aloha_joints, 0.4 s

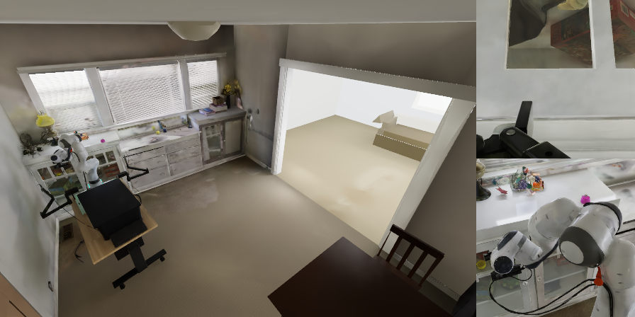R joints 17 8 5 -129 -106 152 128, 614 206 287, 80 -14 -59, 18 98 0, 88. Camera -2837 270 1842, 61 -60 -51, -70 -71 0
[0.293, 0.144, 0.096, -2.250, -1.849, 2.658, 2.235, 1.00]

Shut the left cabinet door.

[0.292, 0.154, 0.095, -2.241, -1.851, 2.661, 2.234, 1.00]
